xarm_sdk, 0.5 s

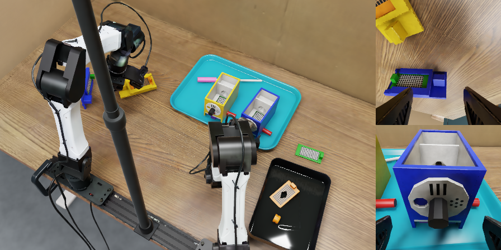R 404 -101 49, 95 -7 -30, -7 -100 2, 89. L 301 348 124, -10 34 -94, -87 -49 -8, 53. Camera -259 -285 1067, 48 29 -83, 51 -86 -1
right.set_servo_cartesian([404.5, -100.6, 48.9, 175.6, -72.5, 0.1])
right.set_gripper_position(846)
left.set_servo_cartesian([300.6, 348.3, 124.0, -175.0, 20.2, -58.8])
left.set_gripper_position(503)

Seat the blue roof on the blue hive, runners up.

right.set_servo_cartesian([402.2, -101.7, 63.9, 179.7, -74.2, -4.8])
right.set_gripper_position(850)
left.set_servo_cartesian([294.8, 388.3, 102.3, -177.7, 34.1, -57.2])
left.set_gripper_position(501)
